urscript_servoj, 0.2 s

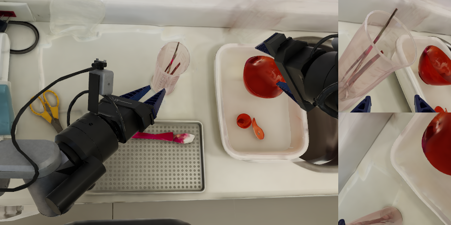R joints -34 -82 -8 -119 -84 88 -1, 421 -312 242, 57 10 -82, -61 -61 -50, 91. L joints -53 44 -59 -134 5 58 -9, 395 -89 163, 69 -65 -33, -38 -70 60, 39. Camera 159 -22 837, 27 -14 -95, -3 -99 13
servoj([-0.5871, -1.4282, -0.1326, -2.0781, -1.4653, 1.5299, -0.0185]) # right
rq_move(30) # right
servoj([-0.9170, 0.7624, -1.0331, -2.3332, 0.0790, 1.0195, -0.1590]) # left
rq_move(159) # left

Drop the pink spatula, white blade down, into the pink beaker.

rq_move(29) # right
servoj([-0.9458, 0.7749, -0.9448, -2.3430, 0.3439, 1.0755, -0.2582]) # left
rq_move(157) # left
